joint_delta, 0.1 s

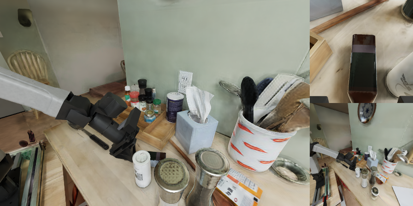R joints -24 97 61 -12 15 16, 369 -195 22, 49 -49 -72, -71 -71 0, 22. Camera 233 -485 414, 57 67 -48, 76 -65 -1

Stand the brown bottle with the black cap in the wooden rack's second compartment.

R535485495472546556478
